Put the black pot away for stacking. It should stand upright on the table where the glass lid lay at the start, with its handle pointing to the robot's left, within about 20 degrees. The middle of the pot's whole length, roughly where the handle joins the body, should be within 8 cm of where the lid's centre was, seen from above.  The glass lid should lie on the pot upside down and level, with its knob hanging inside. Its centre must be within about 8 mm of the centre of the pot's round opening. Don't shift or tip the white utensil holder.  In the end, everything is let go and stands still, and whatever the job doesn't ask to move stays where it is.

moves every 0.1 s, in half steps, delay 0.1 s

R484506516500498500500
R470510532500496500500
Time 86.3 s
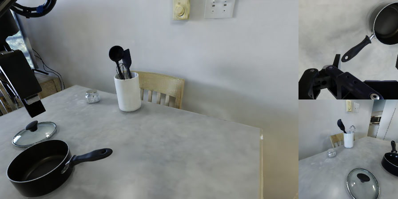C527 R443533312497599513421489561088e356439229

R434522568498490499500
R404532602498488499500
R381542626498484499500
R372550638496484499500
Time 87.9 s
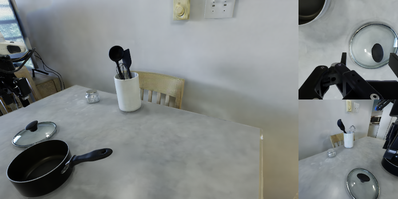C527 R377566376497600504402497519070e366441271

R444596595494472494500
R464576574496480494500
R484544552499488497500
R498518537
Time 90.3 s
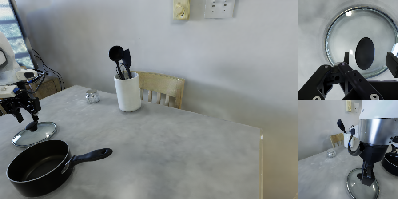C527 R367593389499600498400499500062e369454297

R506540508
R506526508505502498500
R505514510505504498490
R505506510505504498490
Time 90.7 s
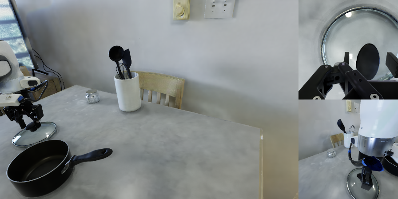C527 R367599389499600497400499500061e370458301

R503502510505504498492
R504502508505502498500
R504502508505502498500
R504502508505502498500
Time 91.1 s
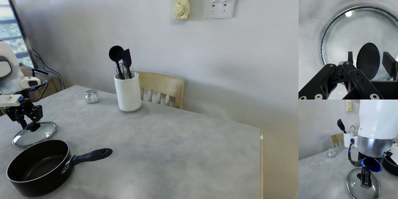C527 R367600389499600498400499500052e370458301

R502502505
hold
hold
R501502496
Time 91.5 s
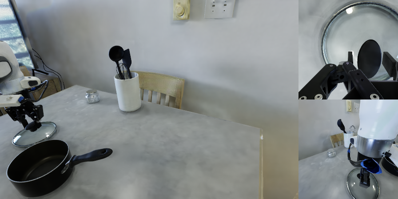C527 R367600390500600500400500501052e369458302

R502500494500500500460
R502500494500500500460
R499500496500500500460
R499498496500500500461
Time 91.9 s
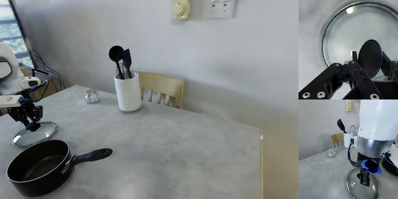C527 R367600390500600500400500501038e369458302

R499498496500500500463
R499498496500500500463
R499498496500500500463
R499498496
R499498496
R499498496
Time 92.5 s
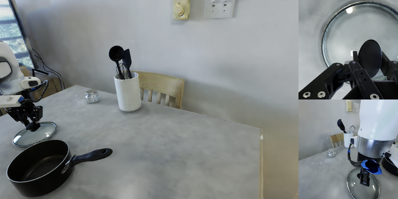C527 R367600390500600500400500501037e369458302

R499498496
R499486496
R499474496500496500490
R501442496500490500490
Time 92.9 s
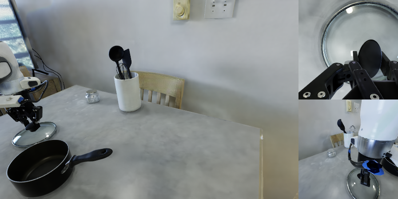C527 R367600390500600500400500501037e369458301

R503410499500484500490
R513370487499468502490
R522342472499456502490
R547346436499438502490
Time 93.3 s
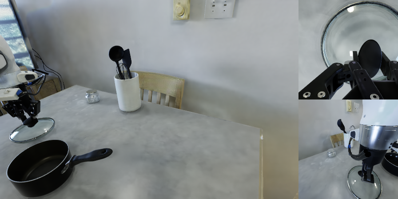C527 R368591390501600500400501493037e369453296

R564362406499424504490
R580402373497412503490
R590436355497406503490
R592462348499402504490
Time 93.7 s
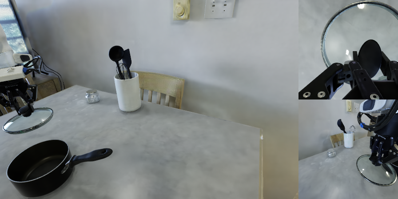C527 R379574378502600500410502457037e368444280

R592474348500400506490
R591478358502402505490
R592480369504404506490
R578486389507416504490
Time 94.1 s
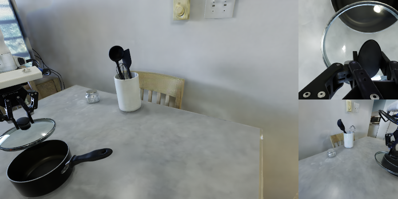C527 R394573355501600497440498420037e367439265

R565490408507426504490
R543496443508446503490
R525498470508462503490
R512494496508476503490
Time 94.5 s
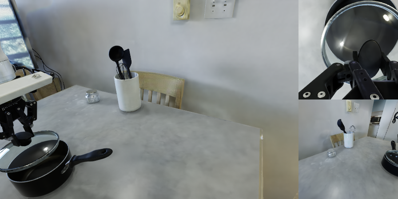C527 R404575339501600497470497405037e365437256

R508488509508484503490
R507484515508490503490
R509482518508494503490
R506482519508496503490
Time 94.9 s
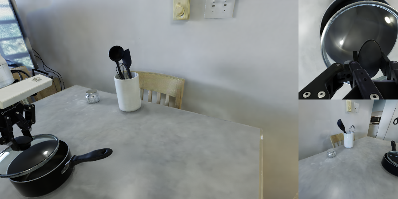C527 R404576337501600497476497403037e365437255

R506482519506496502490
R505482516506498502490
R506486513
R505490510
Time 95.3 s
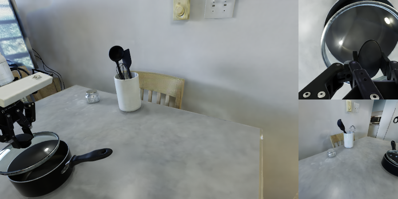C527 R405575338500600500477500403037e365437254

R504496506
hold
hold
R498504499
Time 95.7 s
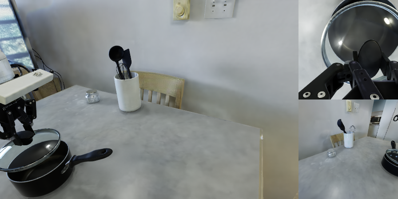C527 R405573339500600501478501403037e365437254

R498504499
R498504499
R498504499
R497504501
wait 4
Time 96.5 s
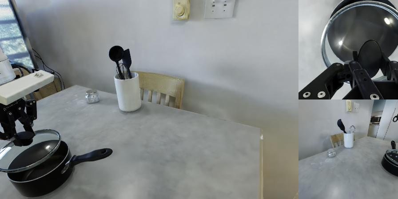C527 R405574339500600500478500403037e365437255

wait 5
R500508500
R498518499
R498518499
R499522502
